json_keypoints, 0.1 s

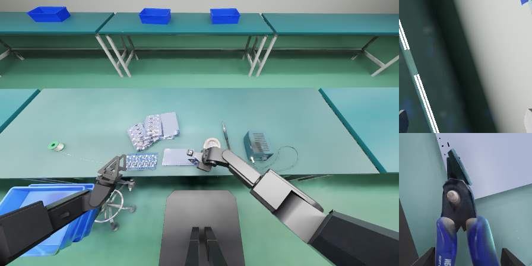R 403 13 55, 9 32 -94, 96 -28 0, 50. L 383 369 199, 89 -35 28, 39 31 -87, 89. Base. Camera 220 26 702, 50 -1 -87, 0 -100 1
{"right": {"points": [391.3, -25.3, 167.8, 369.0, 22.5, 54.5, 436.1, 3.2, 54.7]}, "left": {"points": [275.8, 410.5, 165.4, 404.5, 385.4, 152.0, 361.7, 351.8, 246.4]}, "base": [0.0, 0.0, 0.000]}

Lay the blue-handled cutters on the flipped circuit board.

{"right": {"points": [405.7, 2.6, 169.5, 400.3, 44.7, 56.4, 427.1, 39.0, 56.3]}, "left": {"points": [275.8, 410.4, 165.5, 404.8, 385.8, 151.7, 361.5, 351.9, 247.1]}, "base": [-0.1, -0.1, 0.000]}
